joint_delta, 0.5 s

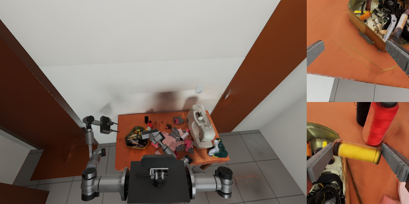R joints 136 -118 -121 -61 -16 71 30, 518 69 101, 71 18 -68, 23 -97 -2, 59. L joints -127 -74 83 -84 -56 111 64, 509 364 152, 17 -66 -73, -97 -25 0, 79. Camera -113 31 1274, 65 -2 -76, -1 -100 1

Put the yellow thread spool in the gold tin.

R552442337645554357581484 L500500500500500500500501
